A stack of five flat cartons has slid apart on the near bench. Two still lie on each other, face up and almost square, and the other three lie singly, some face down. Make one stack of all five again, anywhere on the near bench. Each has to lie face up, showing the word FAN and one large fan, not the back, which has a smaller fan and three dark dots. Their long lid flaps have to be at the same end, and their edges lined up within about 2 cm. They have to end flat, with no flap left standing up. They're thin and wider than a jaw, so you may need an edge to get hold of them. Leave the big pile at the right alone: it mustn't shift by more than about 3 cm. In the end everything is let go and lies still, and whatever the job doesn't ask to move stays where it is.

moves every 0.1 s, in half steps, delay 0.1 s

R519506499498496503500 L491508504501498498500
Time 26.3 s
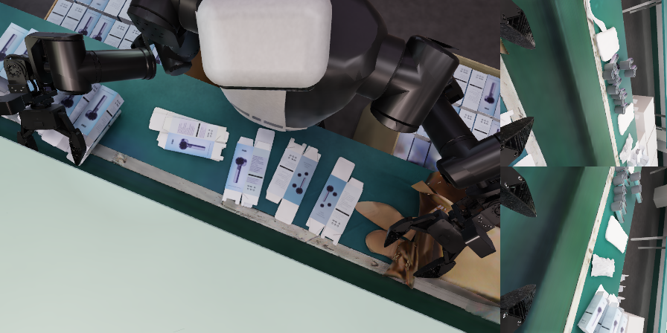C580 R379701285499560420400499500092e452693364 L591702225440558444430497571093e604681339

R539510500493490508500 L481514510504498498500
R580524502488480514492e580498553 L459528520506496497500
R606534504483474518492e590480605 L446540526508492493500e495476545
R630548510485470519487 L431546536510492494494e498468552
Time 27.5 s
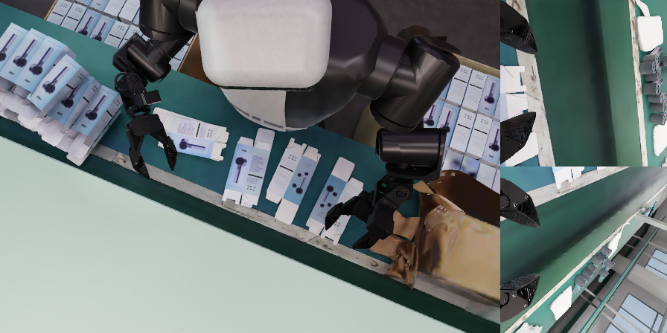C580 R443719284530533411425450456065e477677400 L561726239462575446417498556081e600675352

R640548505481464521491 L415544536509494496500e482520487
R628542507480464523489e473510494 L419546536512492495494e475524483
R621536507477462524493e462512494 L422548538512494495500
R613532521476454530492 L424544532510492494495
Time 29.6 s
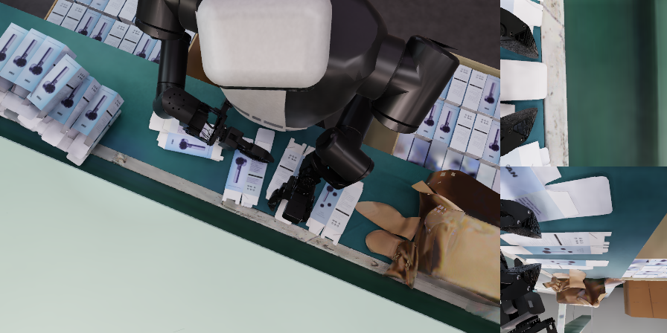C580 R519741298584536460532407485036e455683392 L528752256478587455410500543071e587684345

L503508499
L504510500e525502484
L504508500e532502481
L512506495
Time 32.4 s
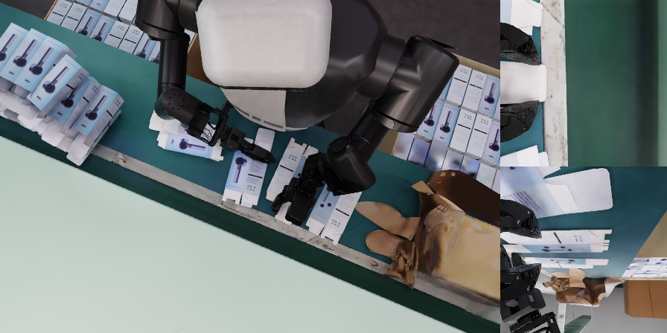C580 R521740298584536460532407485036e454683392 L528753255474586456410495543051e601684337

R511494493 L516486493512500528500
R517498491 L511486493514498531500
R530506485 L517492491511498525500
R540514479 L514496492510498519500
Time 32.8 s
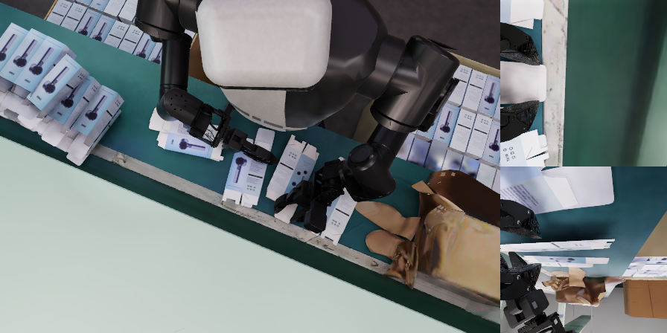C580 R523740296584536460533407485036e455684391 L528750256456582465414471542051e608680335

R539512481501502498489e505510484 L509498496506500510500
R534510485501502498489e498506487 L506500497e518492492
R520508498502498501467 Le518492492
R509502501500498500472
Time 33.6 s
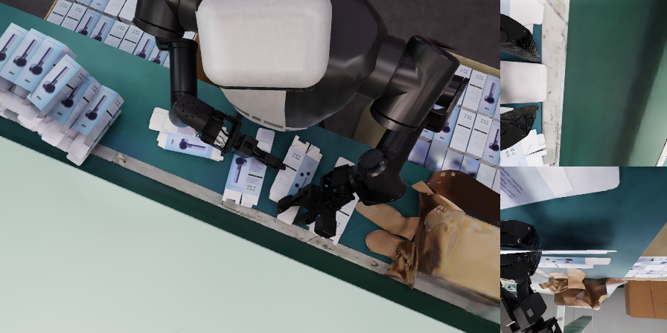C580 R530743293584536460532407485001e456686387 L529750255450581468416464540065e612679334

hold
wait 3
L501498498
L503498499
R495494501 L522480499
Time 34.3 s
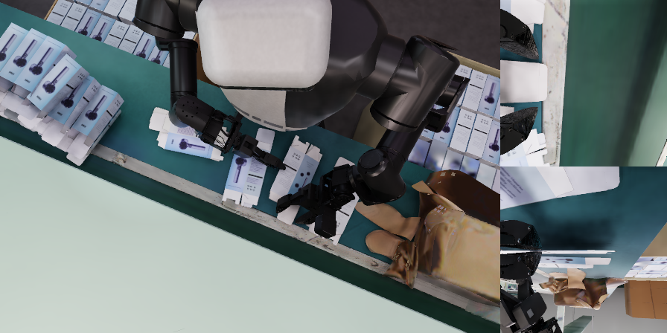C580 R530743293584536460532407485001e456686388 L529749255450581468416464540069e613678334

R487488502e478494506 L538462501
R468466495509508492500e480490511 L569446496
R454454492517516482500 L590436492498500496500
R447440472529530466500 L611448483497500489500
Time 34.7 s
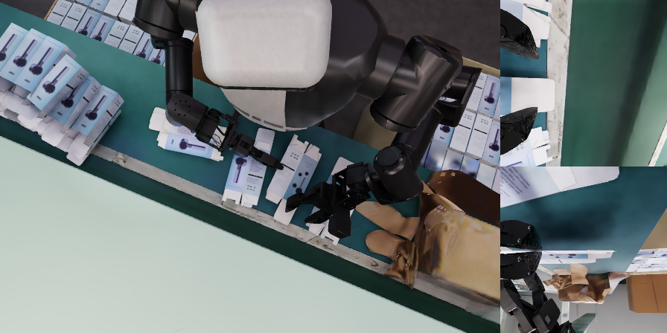C580 R526738292585533458527406479001e454685388 L538741255449580468416463540069e618673336

R446436462540538454500 L619462481499502486500
R446434457545542445500e510490519 L613482496498502483500
R448438458547540442500e497484526 L603492509498502480500
R455446470548530437500 L575508550500504479500
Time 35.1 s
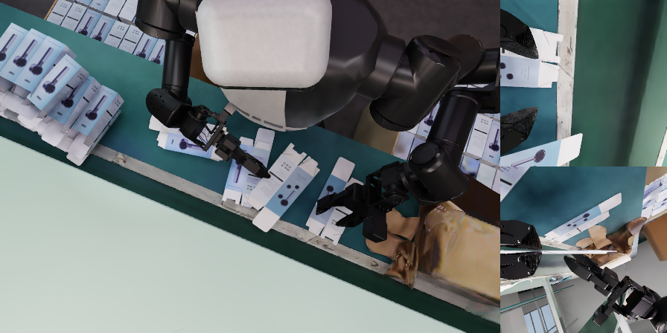C580 R515723283580517442484414452001e457684392 L559734254457584468414472542069e626662339

R460446473547526435500 L557520574500504479500
R459456474551522435500 L534526601502504480500
R464456482551516432500 L529530609504504481500
R468466488551508435500 L524530615506506482500
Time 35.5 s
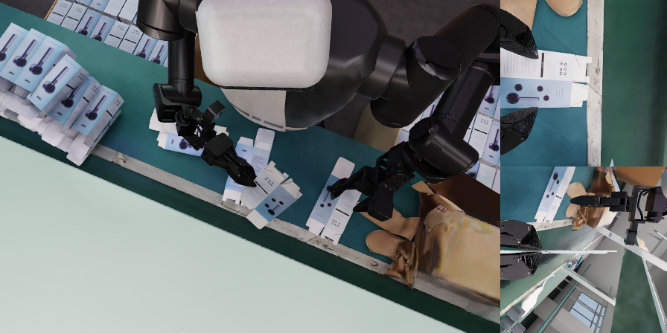C580 R505712276572504431439454435001e457681396 L571738266470589467412487545069e628647350

R469478494555502437500 L526532614506504482500
R472490505559496442500 L521534604505504487500
R474500513561492445500 L519538596504502489500
R476514521566488453500 L518542577505500491500
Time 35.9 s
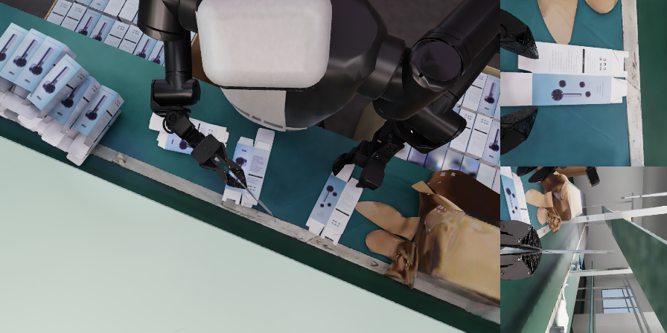C580 R499710274572501430431516429001e452678399 L577744284480592467412498548069e627631357

R479524525568484458500 L513542565506500497500
R479536532570482466500e451498481 L512532539
R478544534573482470500e453508466 L506524529504500498500
R479550536575484478500 L503512515
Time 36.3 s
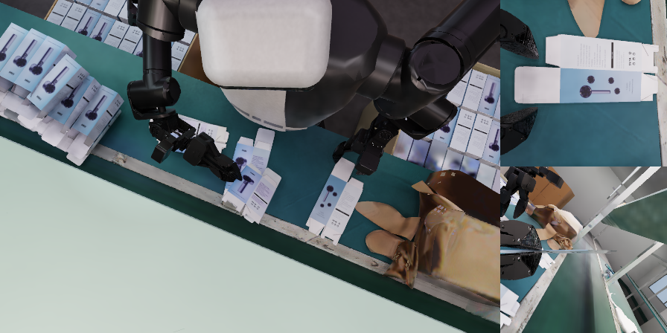C580 R496717281581512443452570447001e442676397 L580751295483594469412500548069e627627359

R478562538577482487500 L499504506
R480564539574484492500
R481566537573488498500
R486548524553492500500
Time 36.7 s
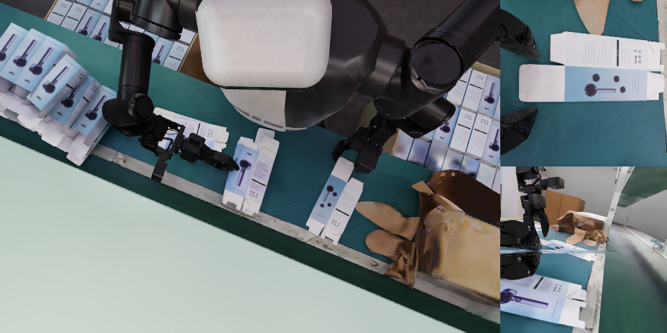C580 R494731292589531466464593491001e434680385 L580752296483594470412500548069e627627359

R491526508532496500500 Le508496491
R494512499514500499500 Le508496491
R497500494e488496493
R498498496e484492500
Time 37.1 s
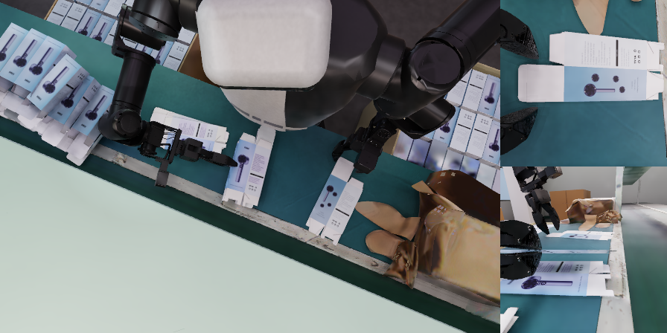C580 R493737295590537476464593510001e436685376 L580752296483594470412500548069e628627358

R496502502
hold
hold
hold
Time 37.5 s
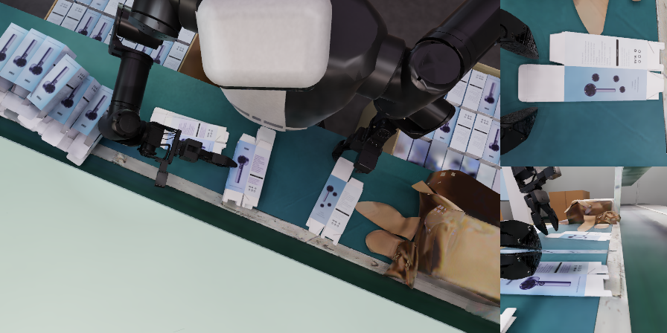C580 R492737295590537476464593510001e434684376 L580752296483594470412500548069e628627358

hold
L502504501
L502506501
L500508500
L498508499
L499508497497502501500
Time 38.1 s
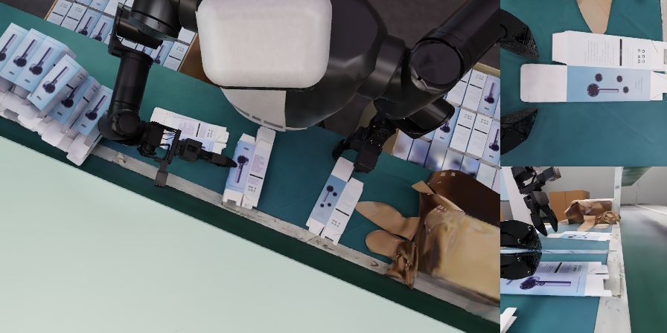C580 R492737295590537476464593510001e434684376 L580753297484594470412500548069e628628357

L499508497
L498508499
L498506499
L498506496
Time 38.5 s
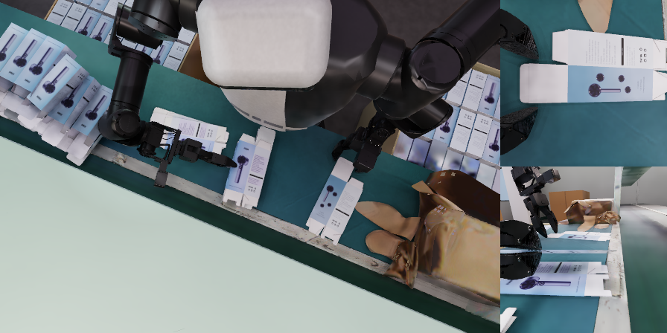C580 R492737295590537476464593510001e434684376 L580754297483594470412500548069e628629357

L498508496
L500500500
L500500500
hold
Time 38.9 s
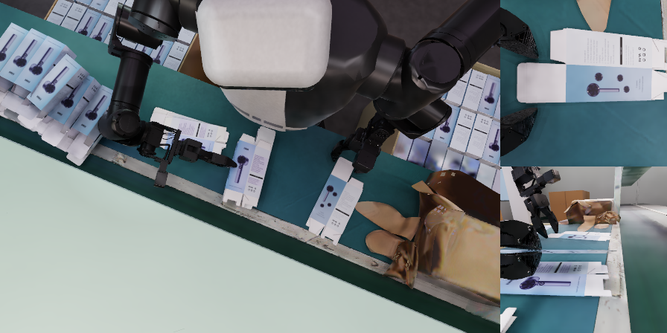C580 R492737295590537476464593510001e434684376 L580755296483594469413500548071e628629357

hold
hold
R501508503 L501500498500500500494
R500514504499500497500 L501498498500500500494
R500526512500498493500e464480498 L500496500500500500479
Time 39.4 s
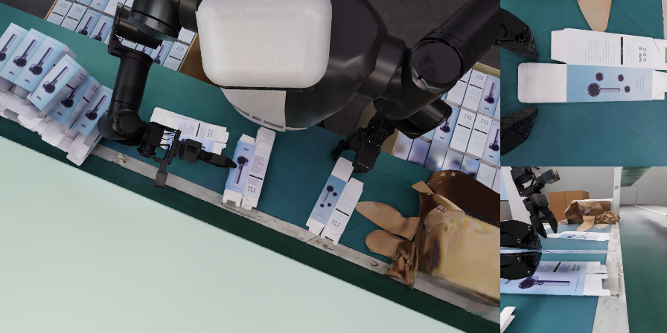C580 R492737294590536475465593509001e433684376 L580755296483594469413500548070e628629357

R501536514499498490500e459480495 L501494503500500500481
R501536519502496497516 L502496504500500500482
R504526514502496501516 L502496504500500500490
R500518504503498511513 L504492505500502500494
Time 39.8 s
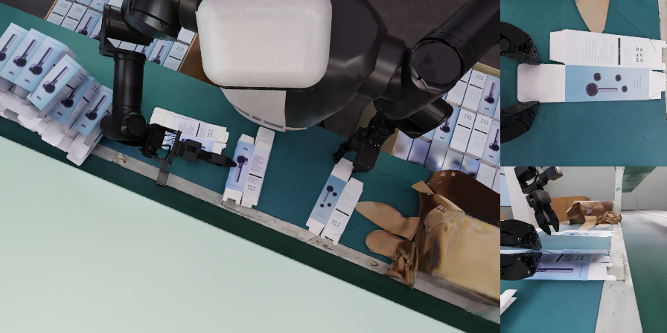C580 R492743296591533476468594508006e428681375 L580754296483593469413500549052e628628357

R495520504508500523506 L503488502500502500495
R495512501507500527500e500496512 L507482495500516500495
R493508500505500528500e494492510 L514476492500530500505
R484510507504500521500 L525480484498550499500
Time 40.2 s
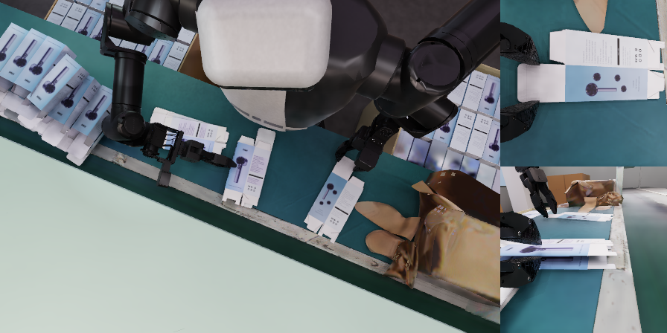C580 R490747296584549478453587513016e428681376 L581751297480594471416499555051e631624354

R485504510505500512500 L528486479498564499500
R478496510503498506500e467478504 L530494471499570497500
R475482507e456468505 L529498466501570498500
R493478505498496499500 L521500455498572499500
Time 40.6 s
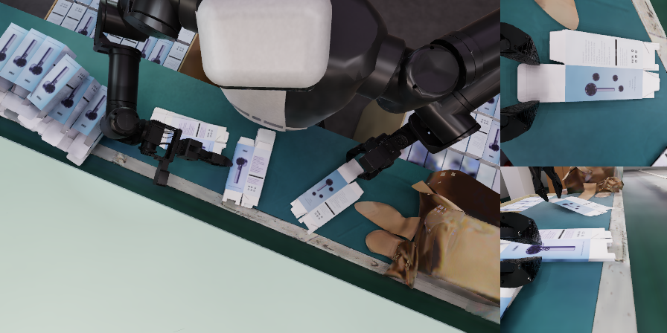C580 R486747298580556479446583515016e426679377 L585749293470594482448499585051e641617337

R520472498498494496500 L520500449498572499500
R545478489497492494500 L509500445498570499500e518504413
R561486482495492493500e502512473 L505500438498570499500e513514417
R570490483495492493506e502514469 L492498433497570501500
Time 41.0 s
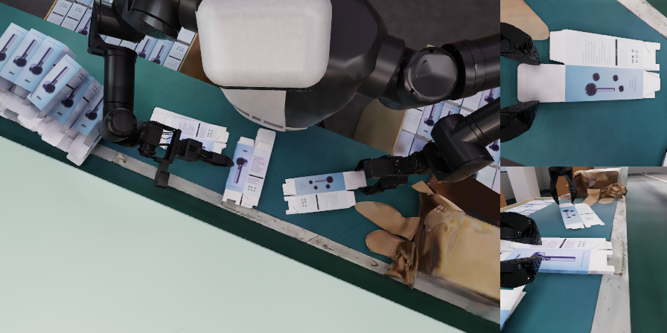C580 R490743296583553481448585511016e423678375 L588749284465594500497499600051e646616317

R567494488497490494506 L486498428496570500500
R566492485498490492507 L476498433492570502500
R567492483498490492505 L471498435488568505500
R566494482498490492505 L466496439486568508500
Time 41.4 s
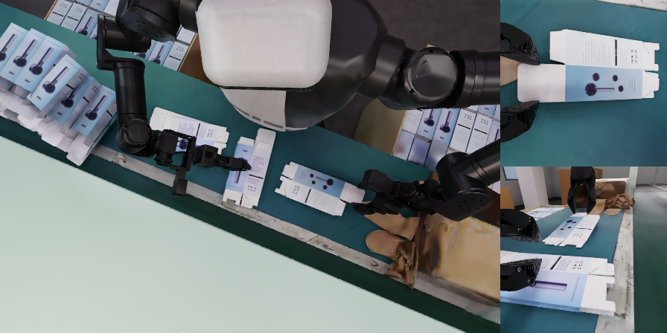C580 R503741293586548485452588506022e426682369 L585749271467594513545503589051e646621300

R567492483496492491500e515516462 L459496439486568513500
R566490482495492493505e513514461 L453494441487566515500
R565492487497490494500 L450494443487566515500
R567492483498490492505 L444496449487566518500
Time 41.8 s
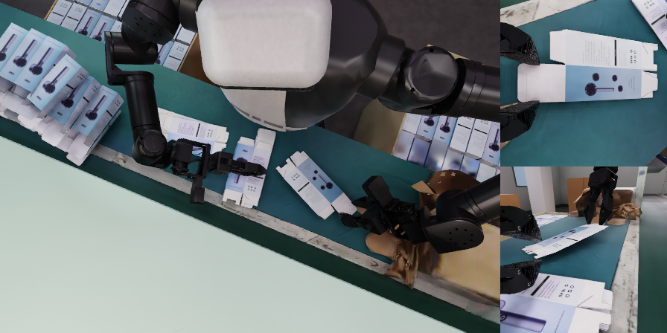C580 R516740289589543488457590502027e430686362 L576748261467592521581516557051e642625283

R567492483498490492500 L439498453489566519500
R565490484496490491505 L440500461493564519500
R562490485495492493500 L438500467496562519500
R545494489498494496500 L454500476497546512500
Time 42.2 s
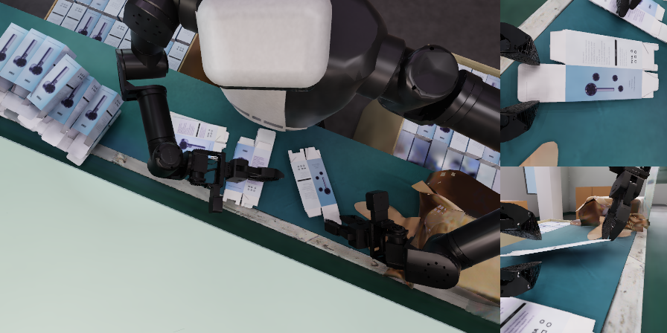C580 R528739286592538493462592497032e435689354 L564748254466589532594531514051e633630266

R533494491499496497500e505502475 L468500484498530508500
R515500497e496498484 L486500492498514503500
R505502503 L495500497
R500504504
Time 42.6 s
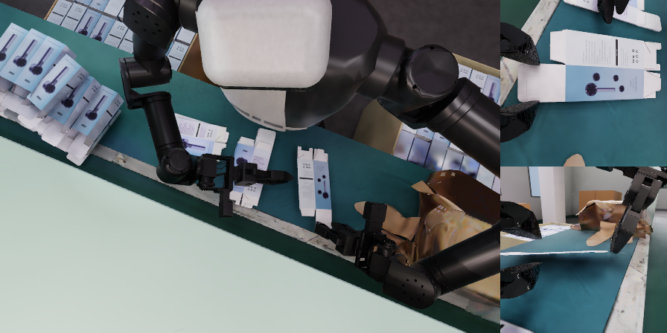C580 R534737284593536494463593495033e437690350 L559748251468588536593535496051e625632256

hold
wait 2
R510504499
R517508498499498497500
R536512498
